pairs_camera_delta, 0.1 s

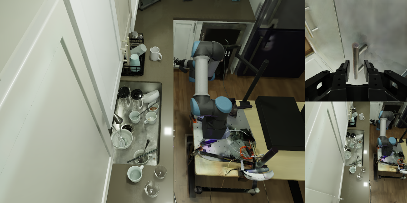R 230 -374 2137, -53 -19 82, -70 -44 -56, 26. Camera 1425, 0 -58 -82

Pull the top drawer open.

position x=-3 y=+1 z=+5 rotation rx=-0.1 ry=+0.0 rz=+0.0 grip=+1
